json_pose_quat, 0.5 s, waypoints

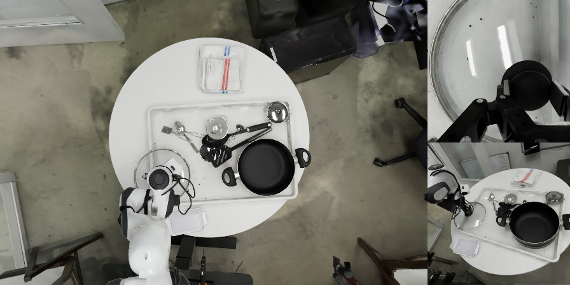R 546 96 83, -4 11 -99, 0 99 11, 46. Camera 650 -115 1526, 4 0 -100, 8 -100 0
{"arm": {"position": [0.546, 0.096, 0.083], "rotation": [0.021, 0.000, -0.998, -0.057], "gripper": 0.046}}

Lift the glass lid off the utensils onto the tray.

{"arm": {"position": [0.550, 0.097, 0.076], "rotation": [0.012, -0.002, -0.997, -0.071], "gripper": 0.005}}
